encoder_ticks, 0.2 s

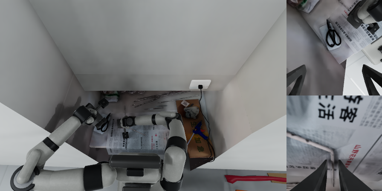R joints -56 4 -94 -86 -60 -4 -64, 364 130 16, 34 2 -94, -15 99 -4, 17. L joints -103 93 -81 -138 74 71 -13, 277 253 344, 31 0 -95, -63 -75 -21, 89. Camera -90 -43 1241, 50 3 -87, 3 -100 -2
1408,2091,981,1075,1369,2006,1323,17,877,3110,1123,482,2893,2851,1899,89

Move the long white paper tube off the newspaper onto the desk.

1413,2090,980,1078,1365,2006,1327,18,877,3110,1123,482,2893,2851,1899,89
